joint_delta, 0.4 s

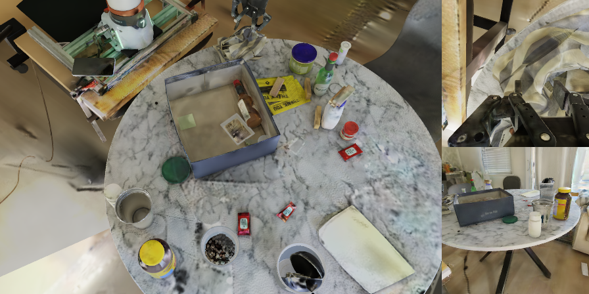R joints 15 5 22 -140 -15 126 122, 336 216 104, -14 -31 -94, 95 22 -22, 47. Camera 871 -514 985, -30 34 -89, 75 66 0

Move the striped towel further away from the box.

R500499500499500500501453
